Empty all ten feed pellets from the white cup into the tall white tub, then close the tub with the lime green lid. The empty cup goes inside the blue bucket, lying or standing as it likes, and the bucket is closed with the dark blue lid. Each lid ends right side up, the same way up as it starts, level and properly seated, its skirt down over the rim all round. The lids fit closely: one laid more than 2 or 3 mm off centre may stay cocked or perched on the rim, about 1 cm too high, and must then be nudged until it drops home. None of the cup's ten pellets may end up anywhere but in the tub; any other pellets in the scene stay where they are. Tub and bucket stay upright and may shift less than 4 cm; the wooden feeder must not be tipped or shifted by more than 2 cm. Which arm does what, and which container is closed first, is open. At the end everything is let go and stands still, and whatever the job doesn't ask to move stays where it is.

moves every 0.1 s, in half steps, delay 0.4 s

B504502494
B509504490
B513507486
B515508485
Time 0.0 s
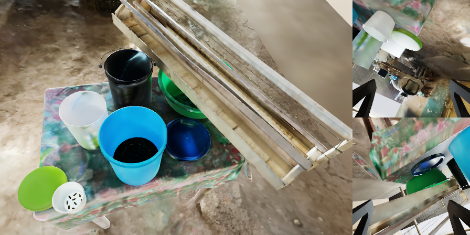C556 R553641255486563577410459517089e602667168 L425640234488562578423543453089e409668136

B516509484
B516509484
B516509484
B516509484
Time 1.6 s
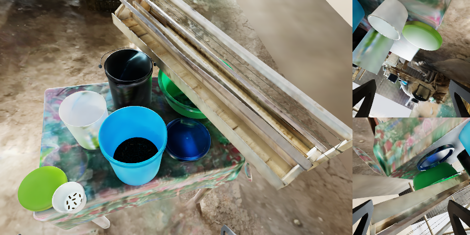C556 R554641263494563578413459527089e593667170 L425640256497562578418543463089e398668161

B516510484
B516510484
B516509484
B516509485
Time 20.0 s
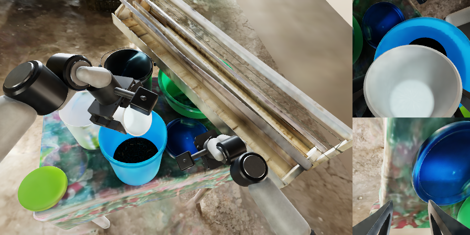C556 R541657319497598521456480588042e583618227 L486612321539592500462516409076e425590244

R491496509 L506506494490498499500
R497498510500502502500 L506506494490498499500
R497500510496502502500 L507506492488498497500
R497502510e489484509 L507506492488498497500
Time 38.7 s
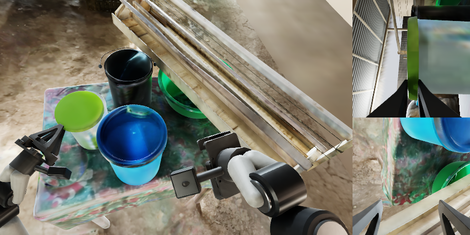C556 R530609294483591538465458584067e582597201 L436634327549492587504600508014e428704228

hold
hold
L495500492
L493500482
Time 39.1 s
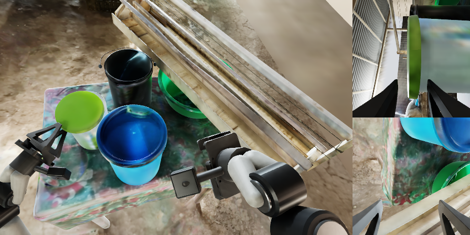C556 R530609294483591538465458584067e582597201 L436634327549492587504600507036e430704228

L494504476500500500492
L494510476500500500492
L497510488500500500485
L504506498500502500485
L513502511500502502487e517498515
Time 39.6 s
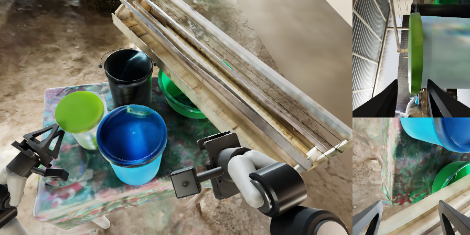C556 R530609294483591538465458584067e582597201 L434634325548492587504600507034e430705228

L517500521500502502491e520496523
L518498525502500500493
L514500523
L511498519
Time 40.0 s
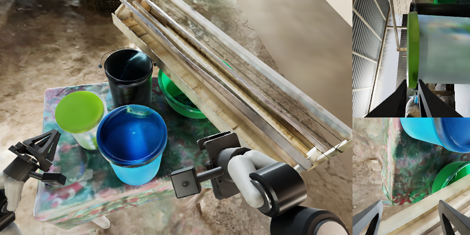C556 R530609294483591538465458584067e582597201 L433635323548492588504600507012e431705226

L509496515
L510496507
L514496503
L503496508e513496513
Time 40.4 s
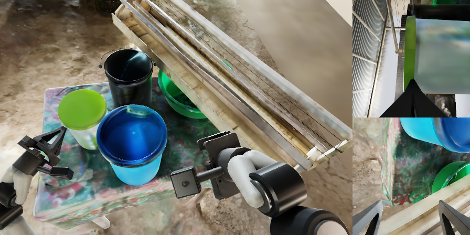C556 R530609294483591538465458584067e582597201 L437636328548493588503600506000e433705229

L489498515e507492518
L486496505
L485500491
L482492465500502502540
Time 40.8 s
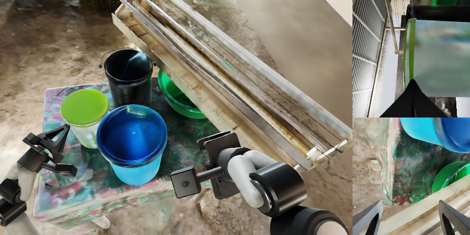C556 R530609294483591538465458584067e582597201 L438636329548493588503600506000e434705230

L474488446500502502540
L483492459500500502530e501506488
L488478463498502502540e500500500
L481458453500502500531
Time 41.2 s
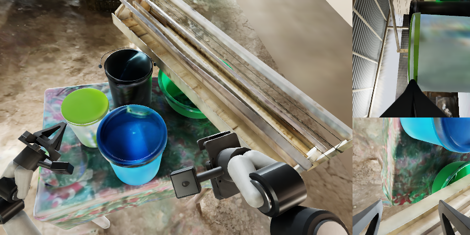C556 R530609294483591538465458584067e582597201 L435634329548491588505600507005e435704232

L481440457504500500518
L494446476
L501468490
L502486494
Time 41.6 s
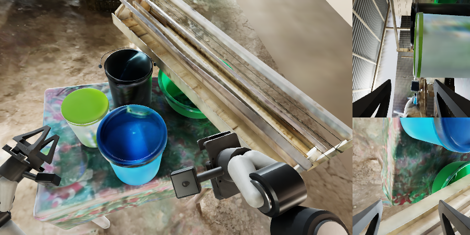C556 R530609294483591538465458584067e582597201 L430632321548493587505600506060e434704230

L504498498
hold
hold
hold
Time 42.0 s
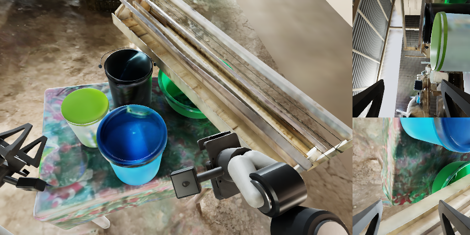C556 R530609294483591538465458584067e582597201 L428623316548491587506600507069e431702233

hold
hold
hold
hold
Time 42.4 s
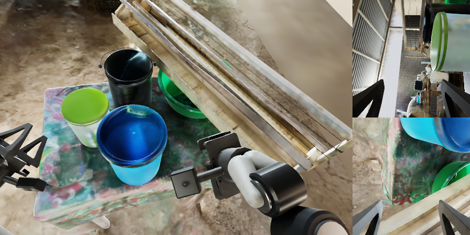C556 R530609294483591538465458584067e582597201 L428623316548491587505600507069e431702233

hold
hold
hold
hold
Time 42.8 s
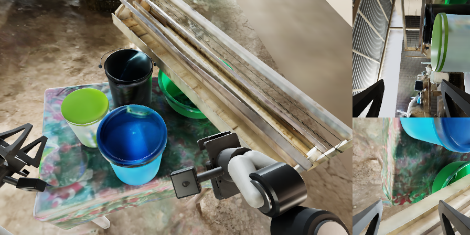C556 R530609294483591538465458584067e582597201 L428622316548491587505600508069e431702233

hold
hold
hold
hold
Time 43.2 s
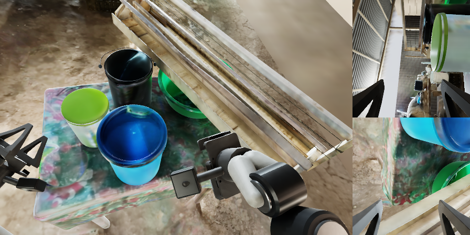C556 R530609294483591538465458584067e582597201 L428623316548491587505600507069e431702233

done
